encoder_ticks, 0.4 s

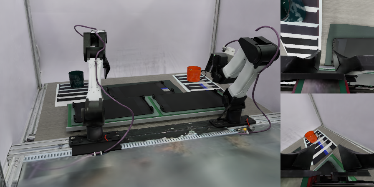R joints 2 60 8 52 41 16, 300 -395 152, 79 -61 0, -59 -76 -27, 88. L joints -9 136 131 -63 -6 -14, 513 228 98, 39 3 -92, 10 -99 1, 42. Camera -914 343 565, 90 -22 -38, -24 -97 0
2074,2726,2138,2636,2510,2230,88,1942,3597,3541,1328,1983,1885,42

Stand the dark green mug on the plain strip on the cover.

2074,2726,2138,2636,2510,2230,88,2008,3532,3437,1582,1980,1973,42
